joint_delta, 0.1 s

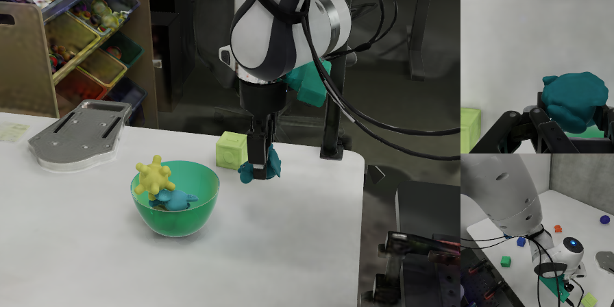R joints -37 33 0 -128 -2 160 -32, 421 -311 103, -3 1 -100, 3 100 1, 51. Camera 310 526 646, 17 -84 -52, -98 -20 0

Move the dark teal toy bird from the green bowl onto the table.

R486561505514486562464460
